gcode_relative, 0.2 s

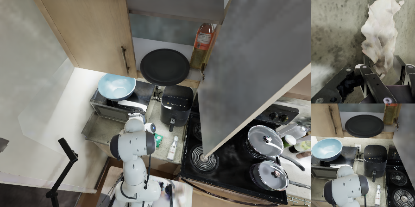R 424 236 28, 2 69 -72, 2 72 69, 42. Camera -28 -106 1320, 53 10 -84, 19 -98 0

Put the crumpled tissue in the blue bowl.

G91 G1 X0.6 Y2.9 Z-2.3 A0.0 B-0.1 C0.1 S26.8
